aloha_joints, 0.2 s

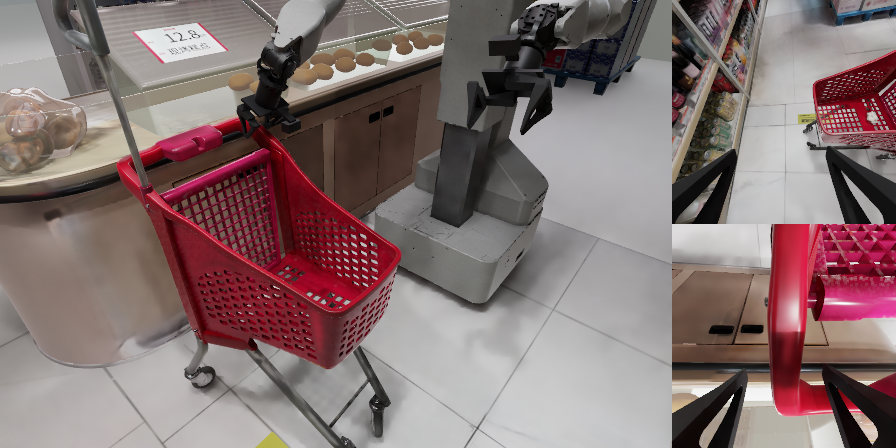R joints -38 -15 48 41 71 -22 74, 661 -276 716, 3 -46 -89, 100 7 -1, 74. L joints -6 9 1 -98 0 40 -1, 597 304 856, 79 10 -61, 1 -99 -16, 89. Torso joints -205. Base. Camera 1291 550 1116, -62 -55 -56, -66 75 0
[-0.104, 0.159, 0.017, -1.713, 0.003, 0.701, -0.009, 0.99, -0.663, -0.270, 0.837, 0.716, 1.244, -0.378, 1.285, 0.83, -0.205, 0.000, 0.000, 0.000]

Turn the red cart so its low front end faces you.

[-0.104, 0.159, 0.017, -1.713, 0.003, 0.701, -0.009, 0.99, -0.667, -0.261, 0.836, 0.686, 1.242, -0.374, 1.262, 0.83, -0.205, 0.000, 0.000, 0.000]
